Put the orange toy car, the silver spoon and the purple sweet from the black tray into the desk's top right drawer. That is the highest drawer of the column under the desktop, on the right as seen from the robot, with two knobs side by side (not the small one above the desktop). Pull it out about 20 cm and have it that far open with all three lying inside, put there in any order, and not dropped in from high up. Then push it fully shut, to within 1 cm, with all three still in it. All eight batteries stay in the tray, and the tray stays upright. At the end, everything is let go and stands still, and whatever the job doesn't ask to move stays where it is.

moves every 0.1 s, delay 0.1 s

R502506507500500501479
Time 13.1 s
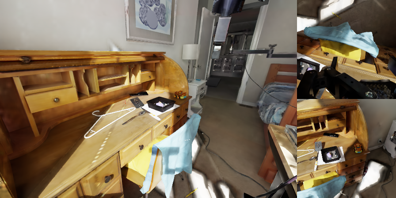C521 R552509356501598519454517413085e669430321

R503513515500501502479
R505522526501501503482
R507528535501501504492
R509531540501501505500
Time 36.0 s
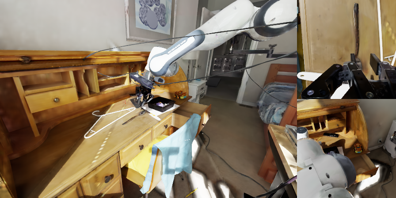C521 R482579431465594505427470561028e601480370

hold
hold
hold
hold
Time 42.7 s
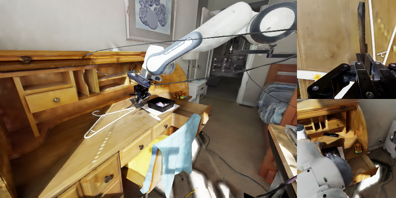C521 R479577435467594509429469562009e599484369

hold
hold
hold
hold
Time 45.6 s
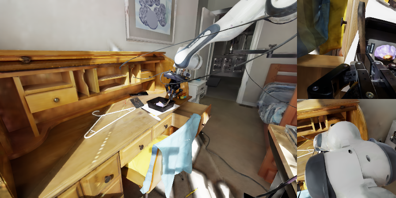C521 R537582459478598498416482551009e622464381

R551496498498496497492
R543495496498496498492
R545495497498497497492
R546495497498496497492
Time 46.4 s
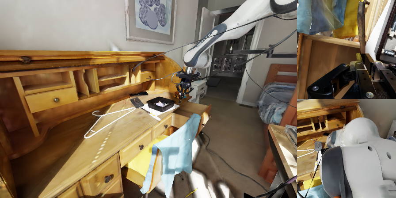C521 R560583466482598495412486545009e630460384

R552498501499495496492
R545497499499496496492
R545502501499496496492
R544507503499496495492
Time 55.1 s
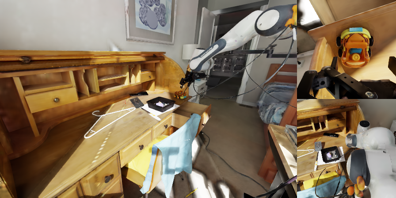C521 R578578519483592534415504448085e638476399

R498499512503493500500
R499499510502495500500
R500499508501496500500
R500499508501496500500
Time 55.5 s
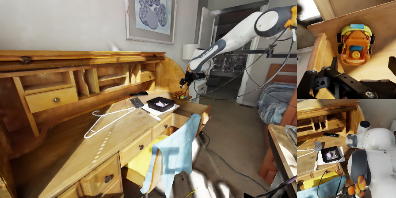C521 R577578521482592536417505445085e638477400

R501498507501496500500
R501499507501496500500
R502499506
R501500504
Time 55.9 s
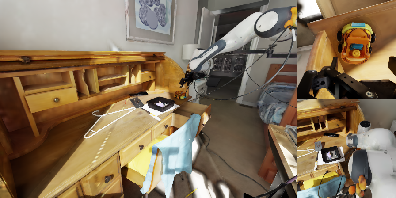C521 R577578522481591536418505444085e639478400

hold
hold
R498500498
R499500498
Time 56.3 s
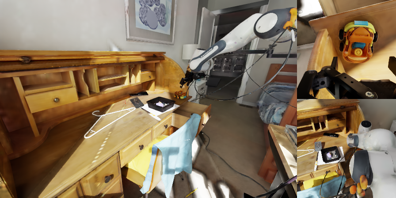C521 R577578523480591536419505442085e639479401

hold
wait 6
R498508502500502499500
R495517506501504499500
R492530512502505498500
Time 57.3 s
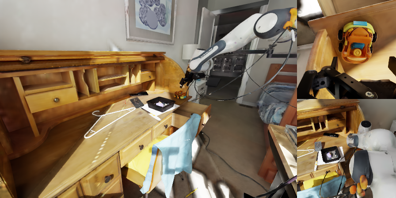C521 R577579523480591536419505442085e639480401

R488540517502507498500
R489535517503506499500
R489535520503505499500
R491533522503504500500
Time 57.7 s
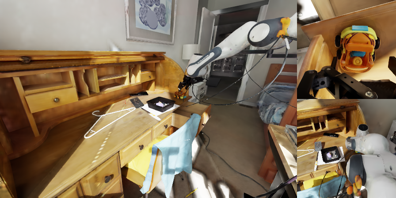C521 R575589524483592536417507444085e635488403

R494526522503503500500
R496521519502503500500
R497513515502503500500
R497508512502503500500
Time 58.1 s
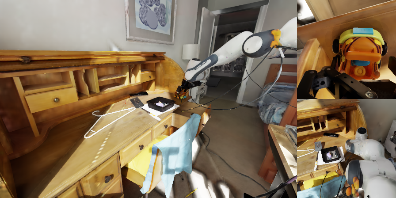C521 R573597528483591537417507445085e634498405

R497504510
R498504509
R498503507501502499460
R499502506501502499460
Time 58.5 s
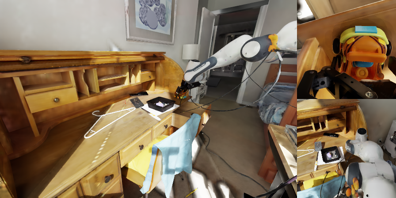C521 R573598530483591538416507446083e633503405

R499501505501502500460
R500502503501502499460
R500503503501502500460
R500503503501502500460
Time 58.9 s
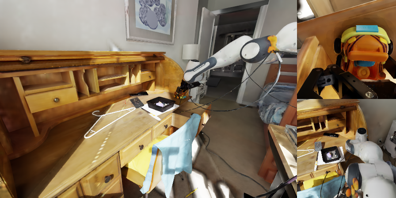C521 R572598530483591538416507446072e633504405

R501503502
R501503502
R501503501
R502503500
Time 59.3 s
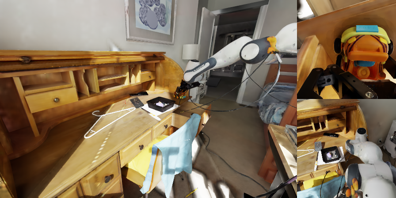C521 R572598531483591539416507447072e633505405

R503493498
R503483496
R506462491
R508441487
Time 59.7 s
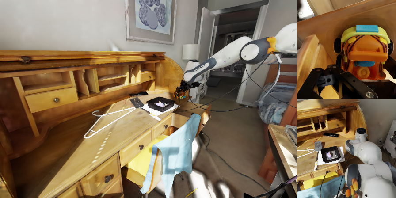C521 R572598531484591539415508447072e633504405

R509429481
R510426475
R511440472
R512455471
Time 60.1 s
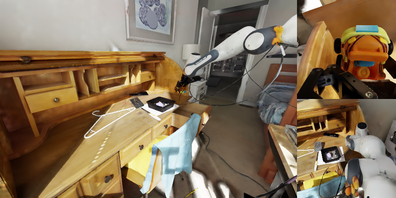C521 R573585531484590541415509448072e633494404

R511472475
R509483479
R506488483
R504489486
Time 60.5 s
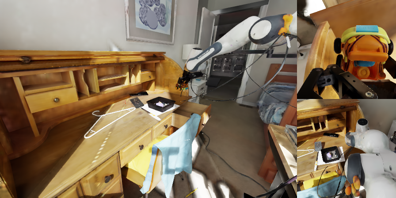C521 R575577527485591539415509448072e635483401

R503487489
R502486490
R502486491
R502492490
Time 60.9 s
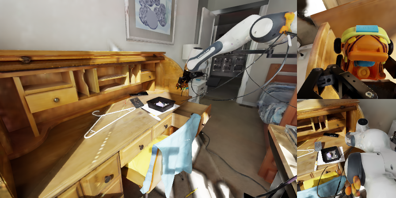C521 R575576527485591540415509448072e635482401

R502500489
R501507491
R500510494
R499508498
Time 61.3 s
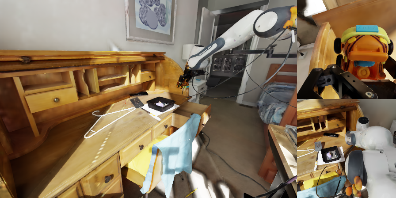C521 R576572525484590539415508448072e636477399

R499504501
R499500503
R499499504
R499499504
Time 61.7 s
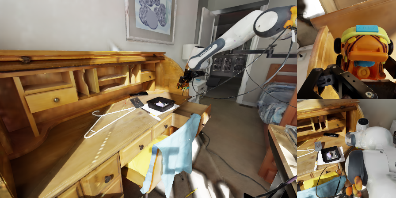C521 R576574523484591539415507447072e636477399

R499499504
R498499504
R498499504
R498500503
R499502502
R499503501
R499503501
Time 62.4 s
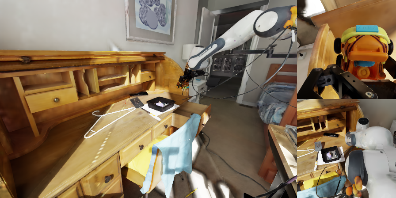C521 R576573524484591539415507448072e636477399

R499503501
R500502501
hold
hold
